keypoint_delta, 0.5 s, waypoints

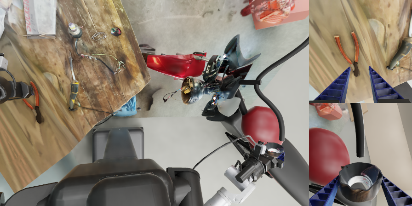R 800 651 -271, 88 19 44, 29 -94 -17, 82. L -342 697 15, 0 100 0, 99 0 15, 42. Camera 810, 23 97 -3, 97 -23 0

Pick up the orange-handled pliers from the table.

R582535493510481489498518491 L500500500496501499505501500
